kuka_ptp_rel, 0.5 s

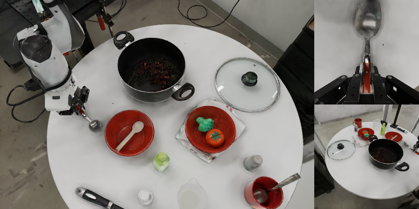R joints -37 51 1 -125 -21 176 -15, 419 -256 15, 0 0 -100, 2 -100 0, 14. Camera 878 -336 774, -32 34 -89, 74 68 -1

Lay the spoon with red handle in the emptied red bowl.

PTP_REL {A1 -2.61, A2 -12.79, A3 3.59, A4 -6.91, A5 0.99, A6 -6.39, A7 -0.70}
GRIP(0.1)
